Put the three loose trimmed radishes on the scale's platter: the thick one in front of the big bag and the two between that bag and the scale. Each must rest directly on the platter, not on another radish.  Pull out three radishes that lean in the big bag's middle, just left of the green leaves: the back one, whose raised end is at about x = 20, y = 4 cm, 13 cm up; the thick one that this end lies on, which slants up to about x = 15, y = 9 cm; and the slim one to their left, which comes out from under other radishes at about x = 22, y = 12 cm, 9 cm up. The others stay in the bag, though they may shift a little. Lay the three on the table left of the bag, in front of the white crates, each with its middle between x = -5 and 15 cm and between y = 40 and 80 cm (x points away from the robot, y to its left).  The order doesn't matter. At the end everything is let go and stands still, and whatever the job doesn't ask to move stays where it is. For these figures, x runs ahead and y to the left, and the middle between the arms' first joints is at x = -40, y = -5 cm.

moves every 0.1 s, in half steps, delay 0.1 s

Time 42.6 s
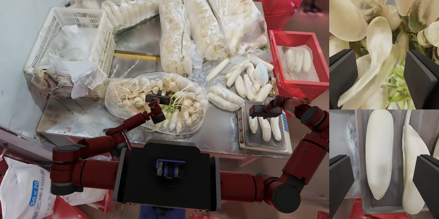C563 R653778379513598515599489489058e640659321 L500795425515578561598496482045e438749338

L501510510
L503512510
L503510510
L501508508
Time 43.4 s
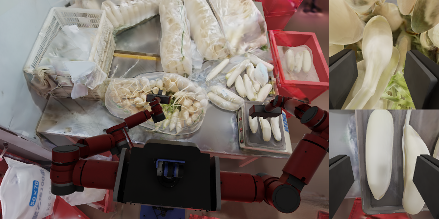C563 R653778379513598515599489489058e640659321 L500799428515578561598495482045e439746341

L501506506
L501504506
L500502504
L500504504
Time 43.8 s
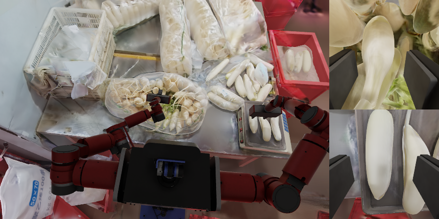C563 R653778379513598515599489489058e640659321 L500800430515577562598496482045e439745341

L502504504
L500502502
L500502502
L500504504
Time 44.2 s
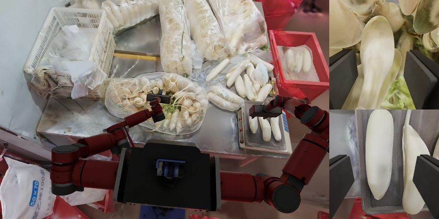C563 R653778379513598515599489489058e640659321 L501801430515577562598496482045e440744342

L500504504
L500502502
L502502502
L502504504
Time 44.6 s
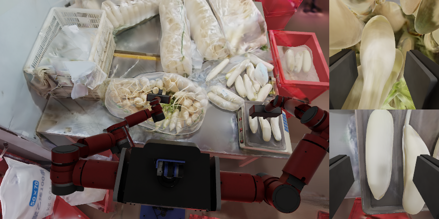C563 R653778379513598515599489489058e640659321 L501802431515577562598496482045e440743342

L500504504
hold
hold
hold
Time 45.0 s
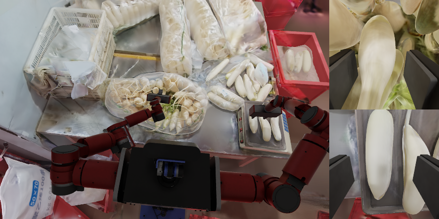C563 R653778379513598515599489489058e640659321 L501802431515577562598496482045e441743342

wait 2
L500500500502500500460
L500500500502502500460
L500502500500502502470
L500502500500500502469
